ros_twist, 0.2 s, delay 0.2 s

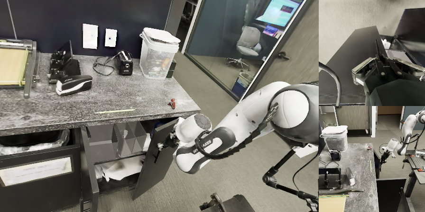R 674 -35 -146, 39 8 -92, -20 98 0, 13. Camera 187 360 551, 69 -43 -59, -35 -90 25

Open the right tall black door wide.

twist: {linear: {x: -0.036, y: -0.028, z: 0.003}, angular: {x: 0.01, y: 0.02, z: 0.04}}
gripper: {position: 0.000}
